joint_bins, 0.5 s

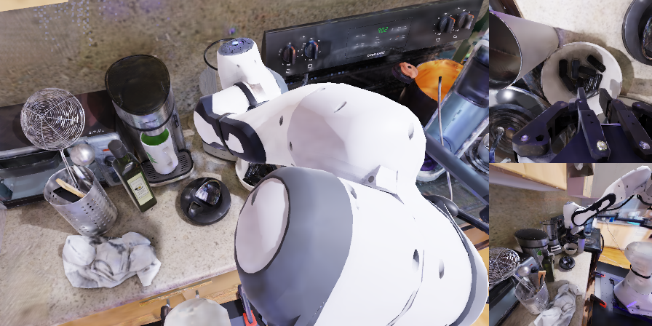R joints 79 -29 -99 -124 -46 122 32, 487 -254 155, -1 -14 -99, 45 88 -13, 25. Camera -12 -60 832, 57 -18 -80, -31 -95 0

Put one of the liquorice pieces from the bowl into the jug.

152 126 107 146 130 110 137 72
